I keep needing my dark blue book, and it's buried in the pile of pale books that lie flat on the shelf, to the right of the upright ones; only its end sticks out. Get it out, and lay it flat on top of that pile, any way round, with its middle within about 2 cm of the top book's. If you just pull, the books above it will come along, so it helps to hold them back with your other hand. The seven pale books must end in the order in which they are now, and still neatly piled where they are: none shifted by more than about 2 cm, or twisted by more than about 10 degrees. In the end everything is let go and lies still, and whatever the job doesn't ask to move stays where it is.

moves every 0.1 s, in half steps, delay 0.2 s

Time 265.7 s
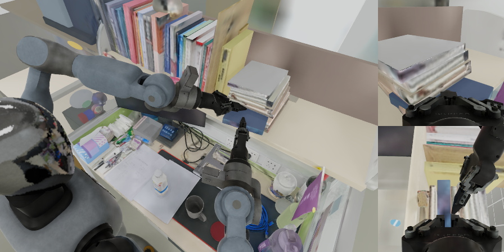C547 R545624376523499597498400500010e519647216 L550621383592536514515499401000e393581398

R488500494 L501498509e500516514
R485500493 L502500506e502518516
R484500492
R483500490 L501500504
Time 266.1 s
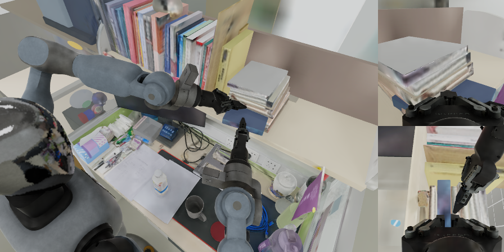C547 R545624376523499597498400500010e519647215 L550620384592536513515499401000e393582399

R482500488 L500500507
R482500488 L500502507
R482500488 L500500507
R482500488 L500500507e501514512
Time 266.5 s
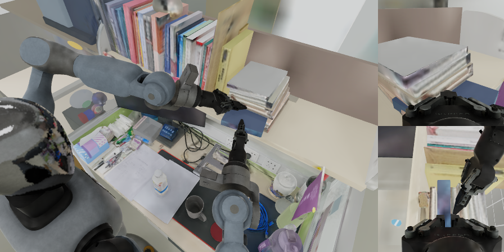C547 R543624373523499597498400500010e517648213 L550620383592536513514499401000e393583400

R482500488 L500500507e500516514
R481500487 L500500507
R480500485 L500500507
R480500485 L500500507
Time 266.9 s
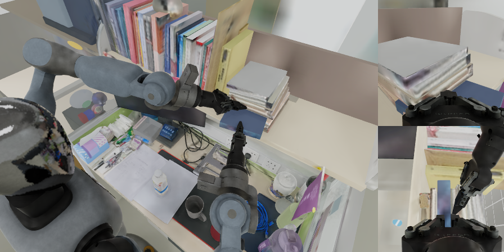C547 R542624371523499597498400500010e515650212 L550620383592536513514499401000e393585402

R480500485 L500500507
R480500485 L500500507
R480500485 L500500507
R480500485 L499500506e501514512
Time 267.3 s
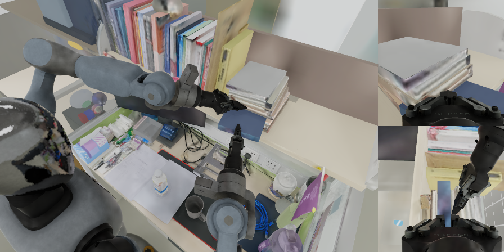C547 R540624368523499597498400500010e512652209 L550620384592536513514499401000e393585402

R480500485 L499500506e502514513
R478500483 L501500504
R477500482
R477500482
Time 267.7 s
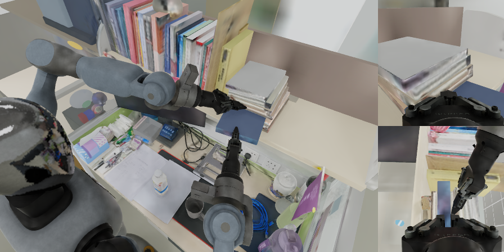C547 R538624365523499597498400500010e509654207 L550620384592536513515499401000e394587403

R477500482
R476500480
R477500482
R478500483 Le501512509
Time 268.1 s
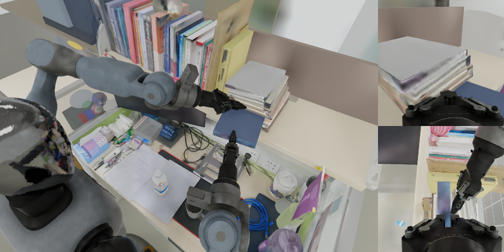C547 R535624361523499597498400500010e505657205 L550620384592536514515499401000e394587403

R484500487 Le501512512
R485500489
R485500489
R484500487
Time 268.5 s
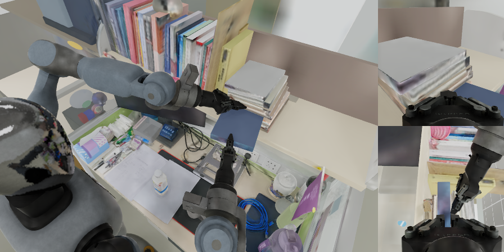C547 R533624358523499597498400500010e501659203 L550620384592536514515499401000e394588404

R487500492
R488500494
R487500492
R487500492
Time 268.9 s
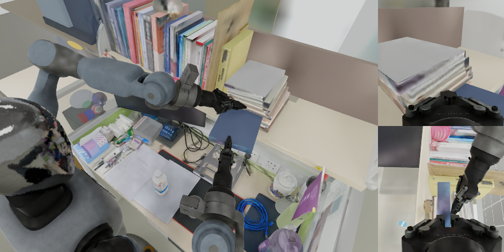C547 R531624356523499597498400500010e498661202 L550620384592536514515499401000e394588404

R489500491 Le501512509
R490500492 Le502514510
R490500492
R490498492
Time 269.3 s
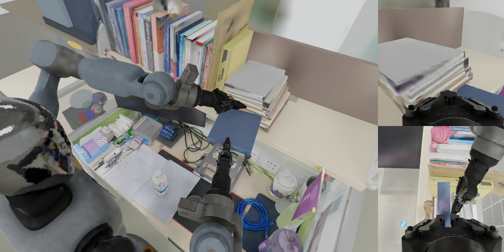C547 R530624355522499597498400500010e496662201 L550620385592536514515499401000e394589405

R490498492
R491498491
R491498491
R495494493
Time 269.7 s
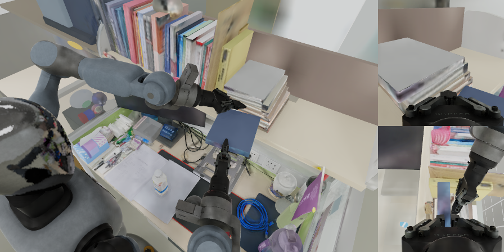C547 R528625353522500598498400501010e494663200 L550620385592536514515499401000e394590406

R495494493
R494494492
R493494490
R495494493 Le501512509
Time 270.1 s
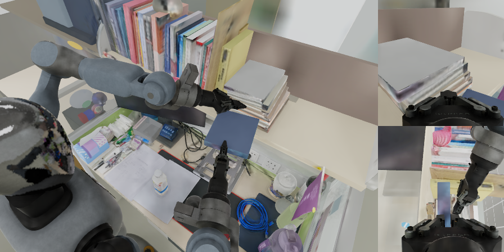C547 R528625352522500598498400501010e493664200 L550620385592536514515499401000e394590406

R498492497 Le501512509
R499492498
R499494498
R499494498
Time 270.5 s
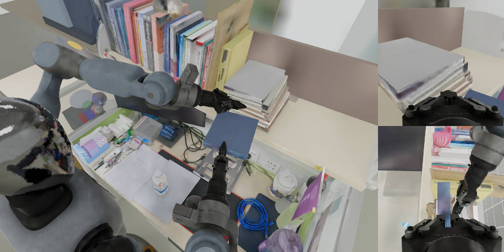C547 R527625351522500598498400501010e491665200 L550620385592536514515499401000e395591407

R499494498
R500494497
R502496499
hold
hold
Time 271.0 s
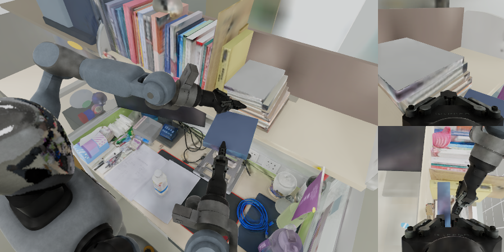C547 R527624351522500598497400500010e491665200 L550620384592536514515499401000e394591407

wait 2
L488496496500498500500
L477492495500494497500
L453488503503486493500
L435494516501482492500
L425498529501480492500
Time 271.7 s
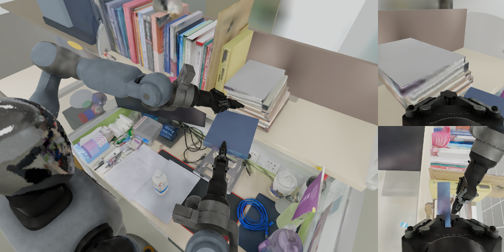C547 R527624351522500598497400500010e491665200 L546619385592535518519499402000e392591407

L422500538504476492500
L446504541504478492500
L470506538504482492500
L504506541503484493500
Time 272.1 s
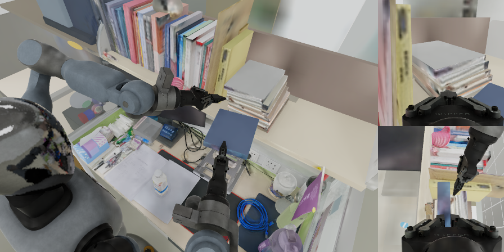C547 R527624351522500598497400500010e491665200 L532618394590528534536499407000e383590408

L530506540501486494500
L544506538502488496500
L541504537502490496500
L531500520500494497500
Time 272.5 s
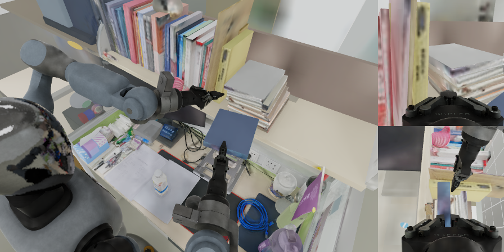C547 R527624351522500598497400500010e491665200 L534619401587523544545499411000e386590408

L521500505
L514498495
L510498493
L510498493
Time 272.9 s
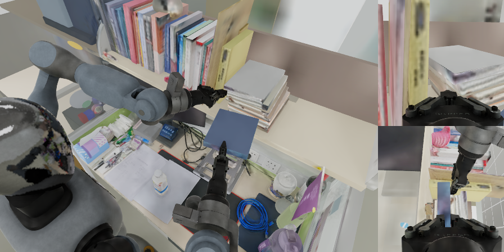C547 R527624351522500598497400500010e491665200 L539619404585522547549500413000e392590406

L510498493
L510498493
L509498491
L501498494
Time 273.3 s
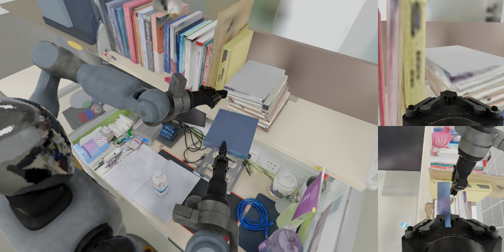C547 R527624351522500598497400500010e491665200 L540619404585522548549500413000e394590406

L493498497
L493498497e496508508
Le502508506
hold
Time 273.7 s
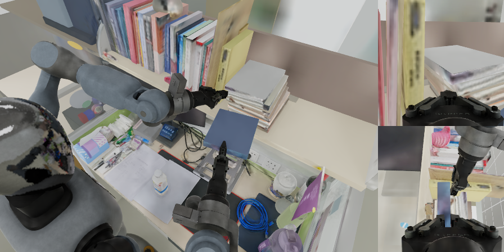C547 R527624351522500598497400500010e491665200 L540619403585522548549499413000e394590406

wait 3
L503500498
L507500495
L508500494
L511500495
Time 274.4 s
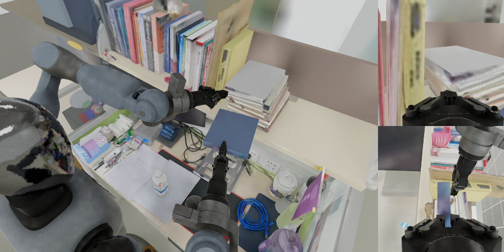C547 R527624351522500598497400500010e491665200 L540619403585522547549499413000e394591407

L511500492
L512500489
L512500489
L512500489e515512504
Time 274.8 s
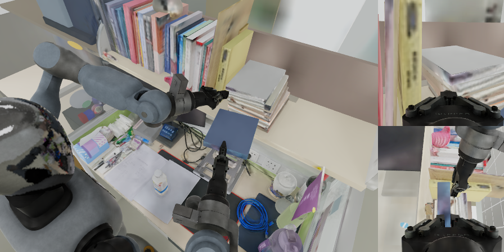C547 R527624351522500598497400500010e491665200 L541619402585522548549500413000e396591406

L509500491e512512506
L505500494
L504500495
L504500495
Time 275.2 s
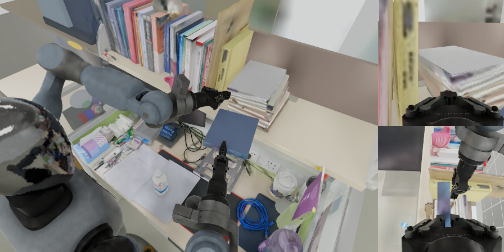C547 R527624351522500598497400500010e491665200 L542619402585522548549499413000e397592406

L504500495
L504500495
L502500496
hold
hold
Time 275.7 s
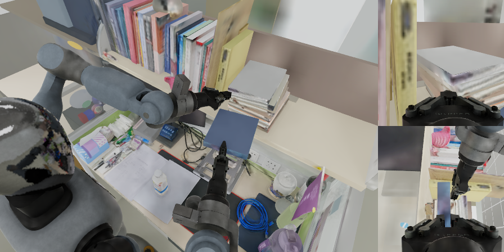C547 R527624351522500598497400500010e491665200 L543619401585522548549499413000e397592407

hold
L482500495
L465498493
L424484485500502500500
L393470477498506501500
R500494500 L395446462497518507500
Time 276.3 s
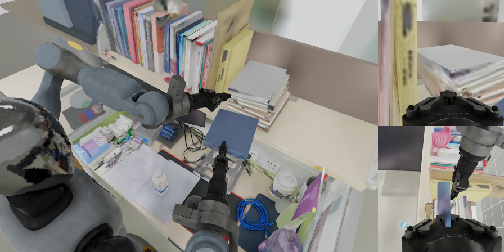C547 R527624351522500598497400500010e492665200 L536618399586522546548499412000e389592408

R500486500 L408430452496528512500
R502460499 L436406457496534512500
R502438499 L460398460496538512500
R502410499 L477418485496524508500
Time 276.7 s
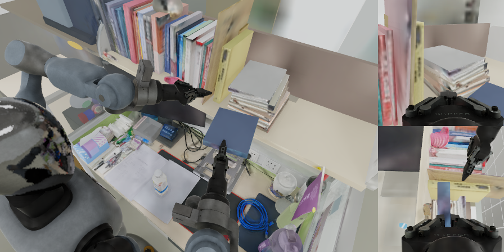C547 R527622351521500598498400500010e494664201 L519608389590530530532500405000e371591409

R503396498 L487440502497512502500
R509406506 L493476505e482484485
R515424514502502499491 L498486514e483480483
R527460542498506501491 L498494514
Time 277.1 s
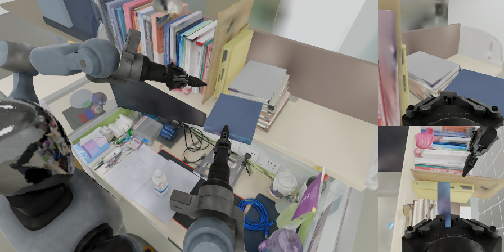C547 R527605352521500598498400501010e506659207 L514596383592536512514499401000e363590408

R539480566498508501491 L498496511
R548500589497506502491 L499496508
R556504597498508504491 L499498508
R559506601498510504491 L499498508e490486485
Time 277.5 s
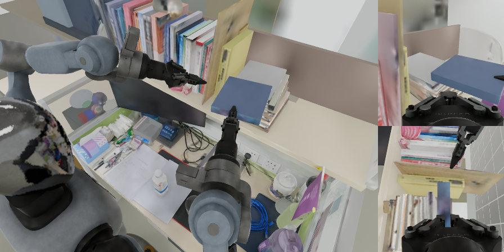C547 R532597362525500597497400501010e520648216 L514595383592536512514499401000e361588406

R559504601497510502491 L497498507e488482484
R555504596497508502491 L498496504
R555504588495508503491
R547510567492506506491
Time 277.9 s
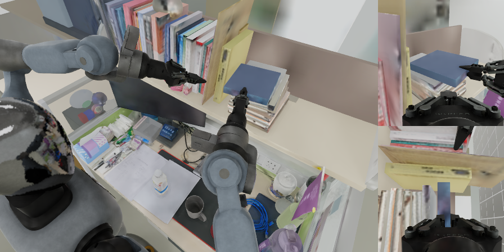C547 R545597385531502595499400503010e532635233 L514594384592536513514499401000e360586405

R537512550490502507491
R528512529492502506491 Le492484486
R518512519493502505491 Le491484484
R510504510489502505514
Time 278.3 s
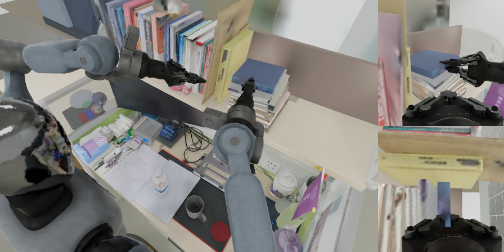C547 R551599396533508594502400508010e537629244 L514594385592536513515499401000e360586405

R506494505485500506510 L502502496
R505492504477500509516
R507492503472502512510
R504496502469502512510
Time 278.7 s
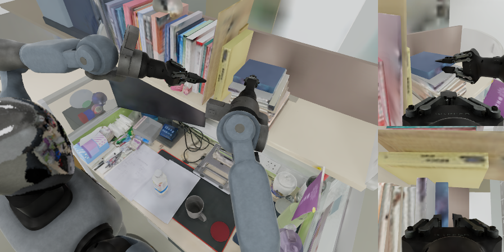C547 R552600398533519593506402518021e538625249 L514594385592536513515499401000e359584403

R504506499469500512506 Le494488487
R500506483483500507500 Le492486486
R497502468
R483504441
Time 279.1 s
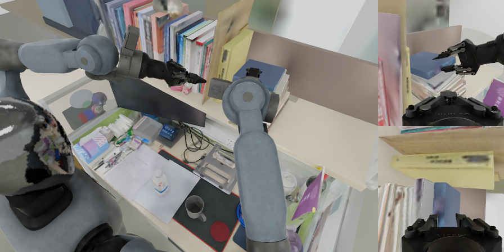C547 R552600398530540587513408537032e538617256 L514594385592536513515499401000e359583402

R473500424
R467488411
R463488406
R471488428
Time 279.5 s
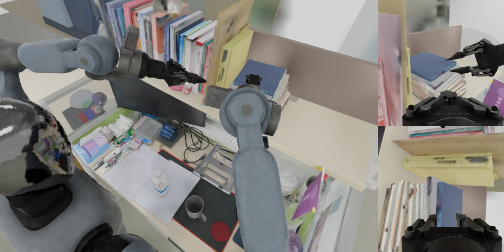C547 R549599386531540586514408538032e537619249 L514594385592536513515499401000e358583401

R480494451 Le495490489
R491506477 Le495490489
R499506491
R500510497
